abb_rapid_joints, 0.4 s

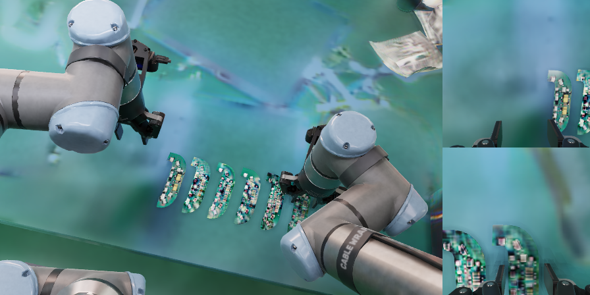R joints -44 -91 -142 -37 90 50, 332 -152 15, 0 0 -100, -7 -100 0, 44. L joints -82 -72 -133 -66 90 8, 339 221 142, -1 0 -100, 0 -100 0, 50. Camera -2 3 861, 44 5 -89, 20 -98 4
T_ROB_R: MoveAbsJ [-44.0,-90.8,-142.4,-37.1,90.0,50.0], vmax, fine, tool0;
T_ROB_R: g_MoveTo 44.1;
T_ROB_L: MoveAbsJ [-81.7,-72.1,-132.7,-65.6,90.2,8.2], vmax, fine, tool0;
T_ROB_L: g_MoveTo 50.3;

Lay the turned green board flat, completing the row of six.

T_ROB_R: MoveAbsJ [-48.6,-76.5,-137.4,-56.3,90.0,45.6], vmax, fine, tool0;
T_ROB_R: g_MoveTo 50.9;
T_ROB_L: g_MoveTo 50.4;
